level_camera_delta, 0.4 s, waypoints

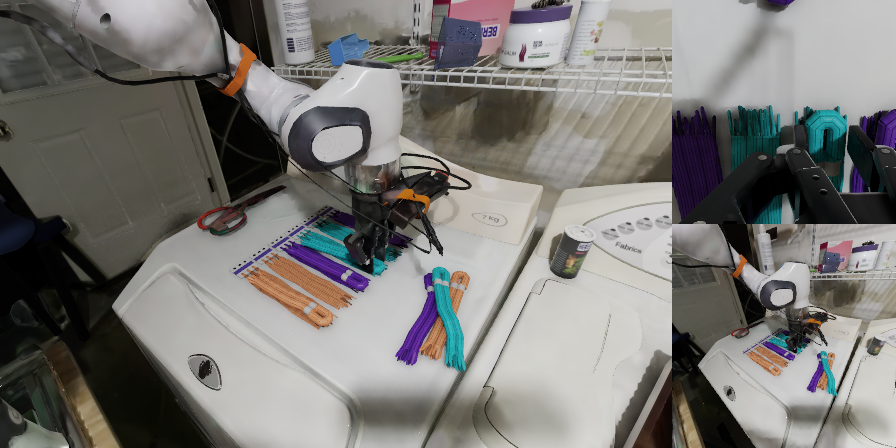R 39 423 481, 0 100 0, -65 0 -76, 36. Camera 446, -5 57 82, 100 8 0

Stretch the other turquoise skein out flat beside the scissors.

R509450495500540503507
